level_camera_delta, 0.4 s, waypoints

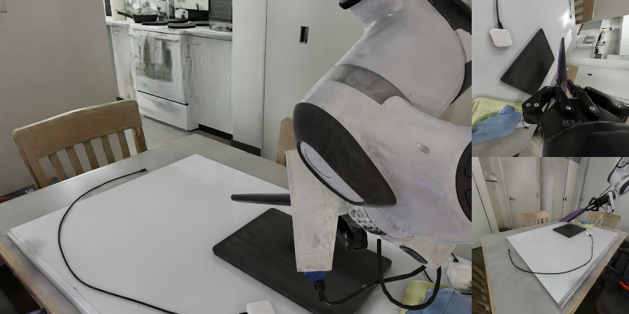R 147 310 508, -9 55 83, -7 -83 55, 25. Camera 535, 0 42 91, 100 0 0

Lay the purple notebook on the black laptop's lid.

R503590480517500503475
